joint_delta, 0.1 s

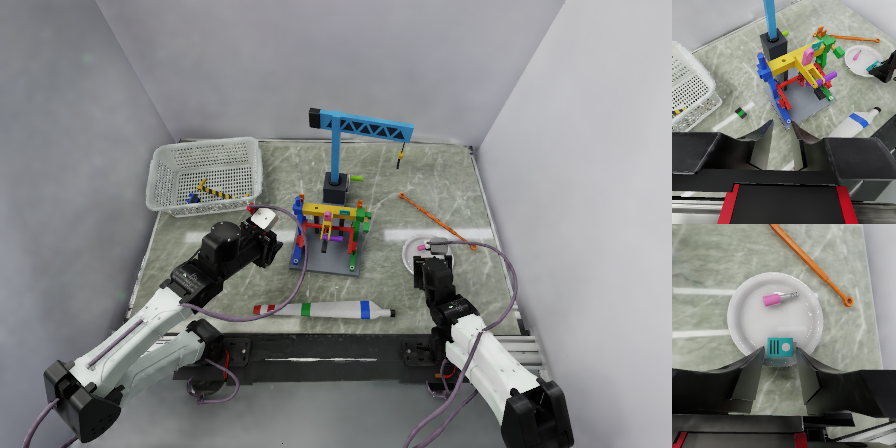R joints 18 37 7 -7 24 4, 224 -305 42, 81 -17 -55, -6 -98 20, 50. L joints -36 45 38 -17 1 1, 237 134 204, 73 -55 -41, -60 -80 1, 30. Camera -150 -2 952, 50 -2 -86, 0 -100 2

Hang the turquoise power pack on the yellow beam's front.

R498508500508497491501 L500500500500500500501
